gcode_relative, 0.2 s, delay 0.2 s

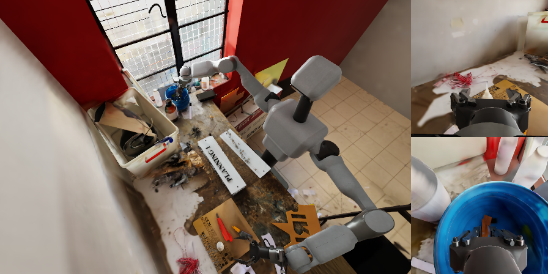R 432 -797 50, 40 -8 -91, -18 -98 0, 20. L 653 326 149, 71 -57 -42, -63 -78 0, 88. Camera 762 227 1193, -27 -44 -86, -85 53 0

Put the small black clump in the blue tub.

T1 G91 G1 X1.9 Y5.4 Z11.7 A-0.1 B-0.1 C1.6 S21.5
T2 G91 G1 X0.0 Y0.0 Z0.0 A0.0 B0.0 C0.0 S89.4
